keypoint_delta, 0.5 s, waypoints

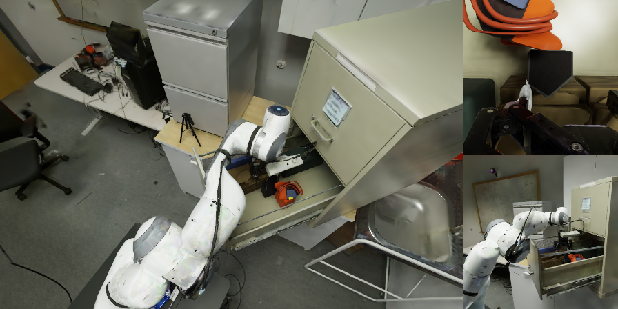R 144 825 462, -1 99 -11, -93 -5 -37, 82. Camera 1098, 0 82 57, 100 0 0

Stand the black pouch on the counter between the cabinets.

R510471489513494496512503498
